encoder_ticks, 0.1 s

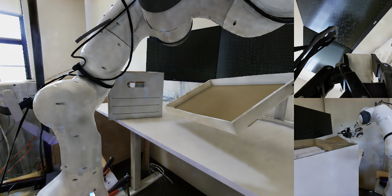R joints -30 34 -28 -94 103 68 124, 608 -319 243, 68 73 11, 36 -20 -91, 41. Camera -53 -432 267, 54 82 -19, 84 -54 1
1706,2437,1731,977,3216,2824,3462,41

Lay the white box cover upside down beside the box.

1739,2469,1719,960,3150,2917,3559,1
